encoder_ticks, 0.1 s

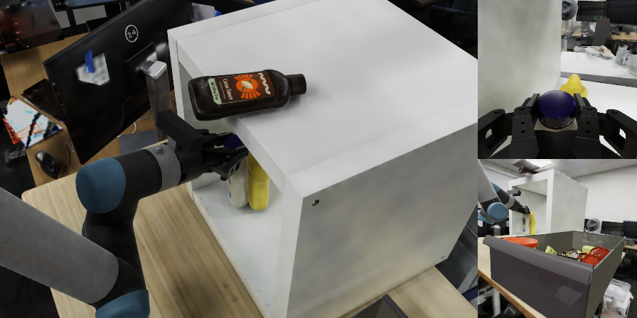R joints -193 -60 123 -222 -67 -9, 674 87 207, 93 20 -32, 21 -98 0, 37. Camera 348 -487 847, 35 60 -72, 86 -51 0
-143,1364,3446,-481,1287,1951,37

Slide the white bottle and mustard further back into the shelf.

-149,1379,3419,-467,1289,1949,0
